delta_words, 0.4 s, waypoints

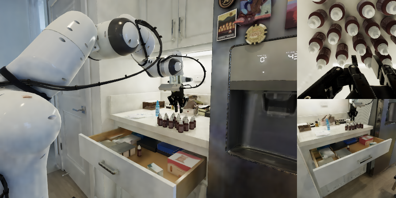R 184 182 934, 12 99 12, -72 0 69, 29. Camera 278, 0 12 99, 100 0 0

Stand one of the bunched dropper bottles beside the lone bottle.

R left 2 down 34 near 3 tipaway 0 close 1
